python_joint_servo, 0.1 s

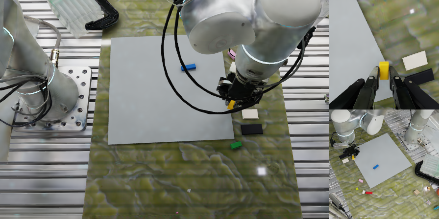R joints -4 -29 11 118 -10 56 -55, 555 -37 46, 0 0 -100, 94 -35 0, 15. Camera 356 -357 827, 0 36 -93, 100 0 -1
arm.servo_j([-0.062, -0.506, 0.190, 2.062, -0.172, 0.985, -0.968])
arm.gripper.move(0.015)

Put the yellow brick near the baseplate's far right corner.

arm.servo_j([-0.105, -0.489, 0.210, 2.102, -0.187, 0.998, -1.142])
arm.gripper.move(0.000)
